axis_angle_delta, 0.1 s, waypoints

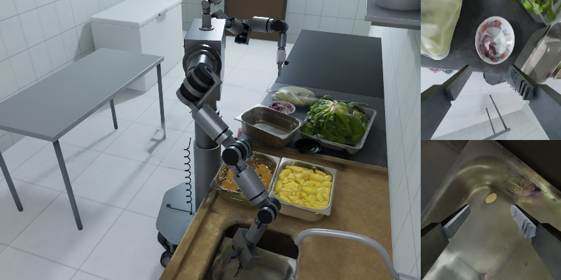R 208 -785 -45, -37 -14 -92, -36 93 0, 56. L 431 483 238, -1 -37 -93, -1 -93 37, 50. Base. Camera 205 -1727 1222, -8 82 -56, 100 10 0

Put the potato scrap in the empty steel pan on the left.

right position: 0.1 0.0 -0.4; rotation: -0.11 0.99 -0.04 0.3; gripper: 5.6
left position: 0.4 -0.1 -0.5; rotation: 0.97 0.18 0.14 0.9; gripper: 5.0
base: 0.0 0.0 0.0
